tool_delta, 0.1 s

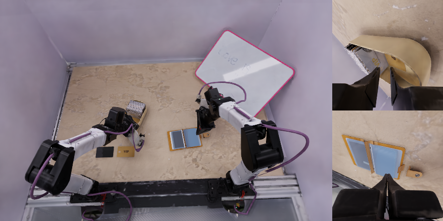R 142 888 351, -38 92 5, 92 37 14, 0. L -201 895 420, 36 79 50, -53 61 -59, 23. Camera 938, -1 88 47, 100 2 0

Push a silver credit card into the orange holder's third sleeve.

R500500500500500500500 L499493493503499500496
